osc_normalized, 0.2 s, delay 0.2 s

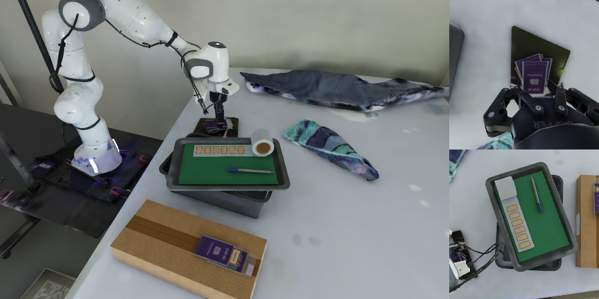R 462 262 55, 0 0 -100, -45 89 1, 69. Camera 805 -671 714, -25 73 -64, 95 32 0

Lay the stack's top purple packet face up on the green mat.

[-0.004, -0.001, -0.001, 0.003, -0.001, -0.003, 0.09]
